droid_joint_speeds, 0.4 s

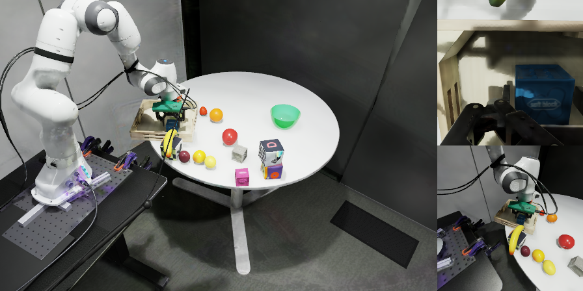R joints -6 33 -6 -129 10 162 -43, 509 -122 41, 0 0 -100, -41 91 0, 72. Camera -551 -917 1039, 68 34 -65, 46 -89 1

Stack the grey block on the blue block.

[0.02, -0.15, -0.05, -0.04, -0.05, -0.11, 0.05, 0.02]
